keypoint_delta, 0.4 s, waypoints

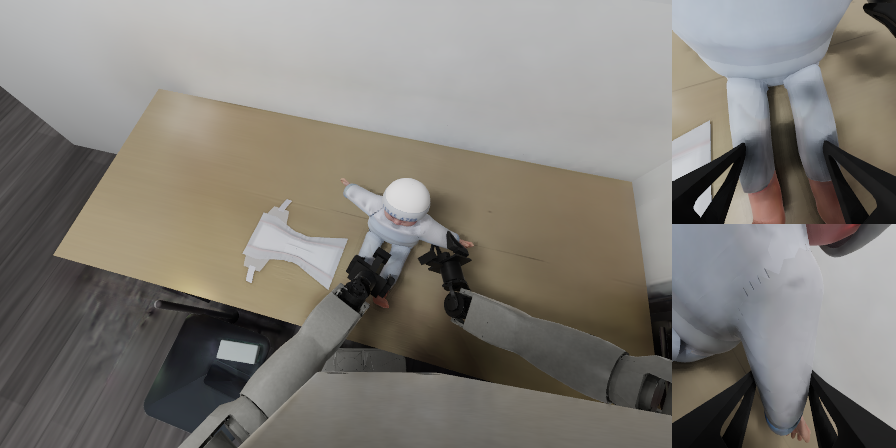R 322 846 320, -4 20 98, 54 -82 19, 56. L 124 911 246, 41 72 56, 81 0 -59, 90. Base. Head 0 66. Camera 976, 0 92 40, 100 0 0

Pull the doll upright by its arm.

R493514486521440515475504493 L492514490492508495500508489 B500500500
